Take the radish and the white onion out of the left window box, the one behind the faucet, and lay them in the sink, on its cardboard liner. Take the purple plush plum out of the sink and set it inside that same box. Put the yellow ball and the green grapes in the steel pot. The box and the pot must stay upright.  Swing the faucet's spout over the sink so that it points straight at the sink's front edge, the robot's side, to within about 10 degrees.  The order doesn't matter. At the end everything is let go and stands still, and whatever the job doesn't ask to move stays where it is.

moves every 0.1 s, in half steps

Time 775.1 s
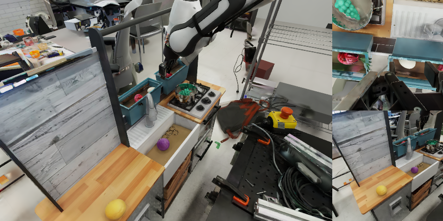C540 R503616442479595522451510413049e590505352

R413524503496538509500
R416550523497532507500
R436566533498522506500
R452570535499514504500
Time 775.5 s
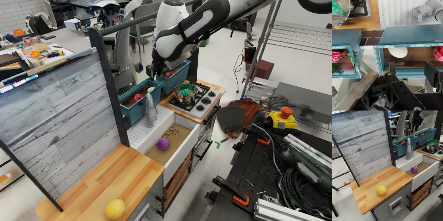C540 R490620441479595524438506421049e583513351

R471552530499510502500
R485530522500508500500
R490512513500506500500
R493502508500506500500
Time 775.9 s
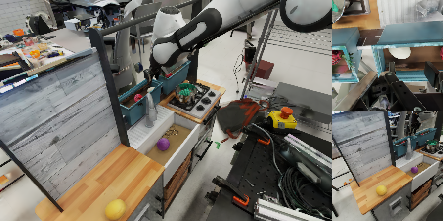C540 R487625444478595524437506422049e581521352

R497500503
R497504501
R500506500
R502508501
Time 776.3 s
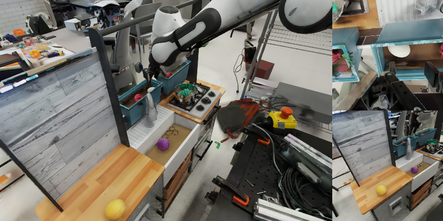C540 R486625444479595524436505424049e580522352

R502506501
R502502501
R501500503
hold
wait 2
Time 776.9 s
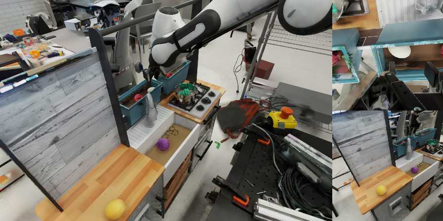C540 R487625444479595525435505424049e580522352

hold
hold
R500506500500500500519
R499512502500500500519
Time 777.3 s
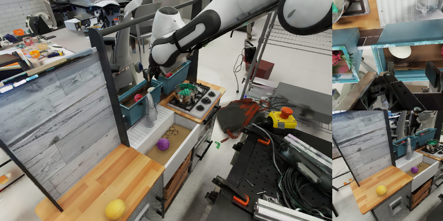C540 R487625444479595525435506424052e580522352

R499516504497498501516
R498520506497498501506
R497520507
R497520507
